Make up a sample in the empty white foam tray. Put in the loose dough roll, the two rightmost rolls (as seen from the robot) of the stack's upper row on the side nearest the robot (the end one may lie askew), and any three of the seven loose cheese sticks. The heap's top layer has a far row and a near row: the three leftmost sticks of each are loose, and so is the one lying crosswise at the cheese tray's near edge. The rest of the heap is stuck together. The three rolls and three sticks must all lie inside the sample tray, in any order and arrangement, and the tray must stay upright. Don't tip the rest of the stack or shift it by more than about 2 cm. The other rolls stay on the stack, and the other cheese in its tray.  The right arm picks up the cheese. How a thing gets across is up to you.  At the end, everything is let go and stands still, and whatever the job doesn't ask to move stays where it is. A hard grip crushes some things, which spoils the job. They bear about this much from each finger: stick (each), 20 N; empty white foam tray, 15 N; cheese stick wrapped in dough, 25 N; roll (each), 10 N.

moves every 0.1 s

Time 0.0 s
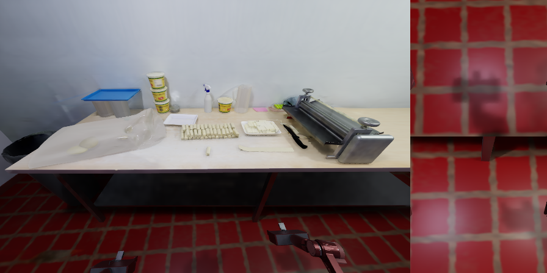C535 R599737336499586550600499504092e607657207 L393744307497587549600501505092e395653181 E500534

R507501496499502501500e503499498 B500500499
R526503485497507502500e513497491
R554502471496513504500e526493482
R578498457495518506500e537487472
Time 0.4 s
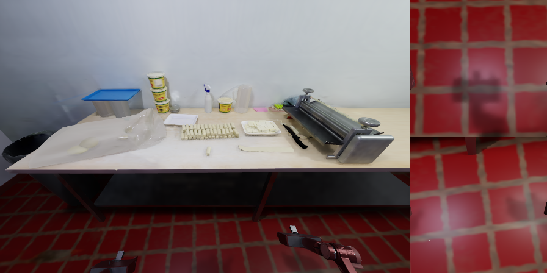C535 R616736329502588547599503490092e616654202 L393744307497587549600501505092e395653181 E500534

R597487448494523506500e548480467
R607472443494526506500e557471464
R613453441495527506500e564460462
R607433446497525505500e567449463
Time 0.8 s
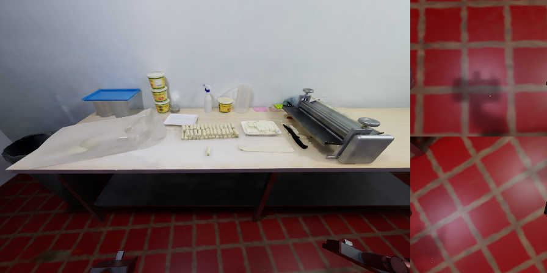C535 R657724309509592538589509456092e637644190 L393744307497587549600501505092e395653181 E500534

R596413457499523504500e569437469
R575397469500520505500e568427477
R548389483499515505500e565418489
R519386498498510504500e560413503
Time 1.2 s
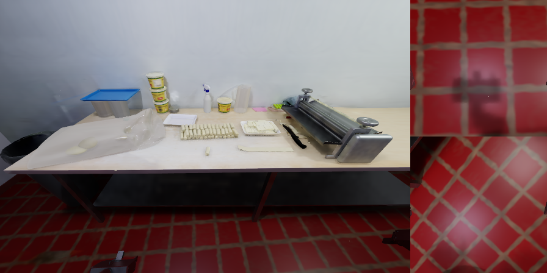C535 R690674297513593534569516429092e668610182 L393744307497587549600501505092e395653181 E500534

R490393510497505504500e551414517
R462403514494500505500e543414529
R444419515492497505500e533422540
R429435509489494505500e524429548
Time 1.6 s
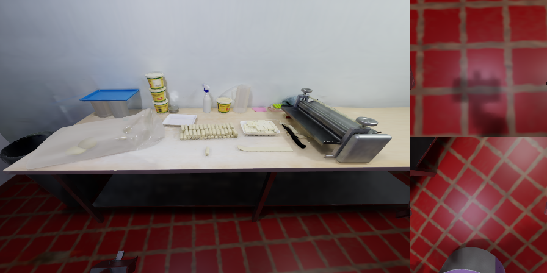C535 R675638301507596526567515427092e684579193 L393744307497587549600501505092e395653181 E500534

R425450504488493504500e515441552
R426465496487492503500e509452553
R433475490487492503500e503463549
R446484488489493502500e500474542
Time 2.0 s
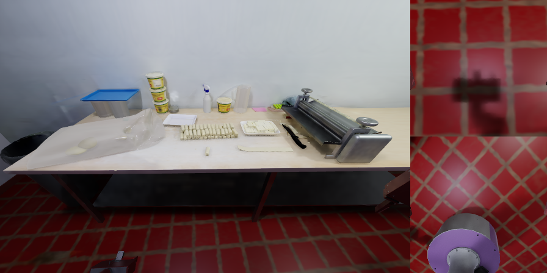C535 R642620298500600507575504434092e688557215 L393744307497587549600501505092e395653181 E500534

R461490489492495501500e498482531
R479495493495498500500e499491518
R492499497e499497508
R498501499
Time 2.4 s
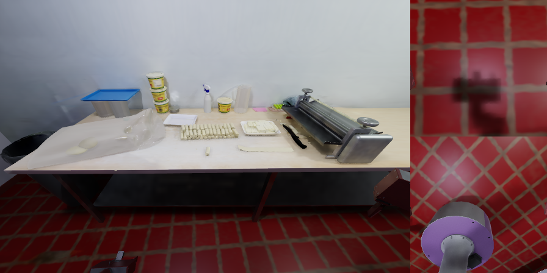C535 R633618295500600500577500437092e687552223 L393744307497587549600501505092e395653181 E500534

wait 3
B504502505
B509504511
B513506516
B516508518
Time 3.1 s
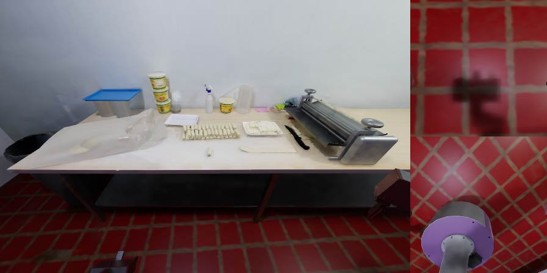C535 R633618295500600500577500436092e687552223 L393744307497587549600501505092e395653181 E500534

B517509520
B517510521
B517510521
B517510521
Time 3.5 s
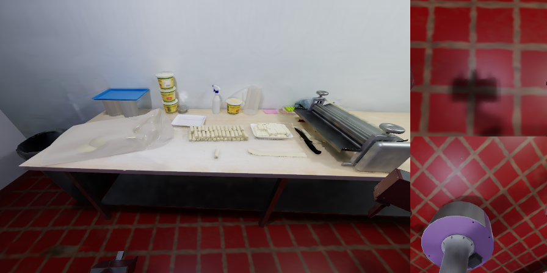C535 R634613303500600500578500437092e688548231 L393739313496587549600501505092e396648187 E500534

B518510521
B518510521
B518510521
B518510521
